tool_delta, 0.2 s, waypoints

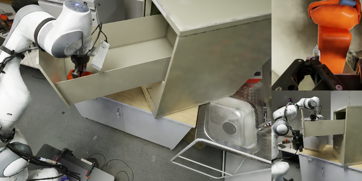R -243 595 473, -23 97 4, -17 0 -99, 57. Camera 1115, 1 83 56, 100 -2 0

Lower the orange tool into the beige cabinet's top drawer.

R497496505501503501460
